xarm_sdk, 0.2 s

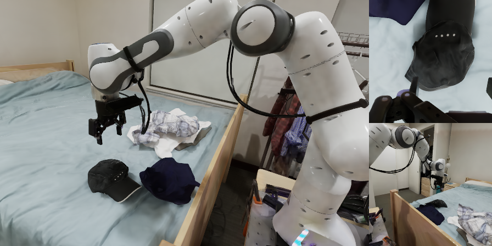R 697 51 200, -3 0 -100, 8 100 0, 88. Camera 197 530 592, 35 -84 -41, -90 -42 10
arm.set_servo_cartesian([696.9, 50.5, 199.8, -179.9, -1.5, 175.6])
arm.set_gripper_position(850)

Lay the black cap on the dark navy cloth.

arm.set_servo_cartesian([702.7, 51.3, 155.4, -180.0, -0.4, 175.6])
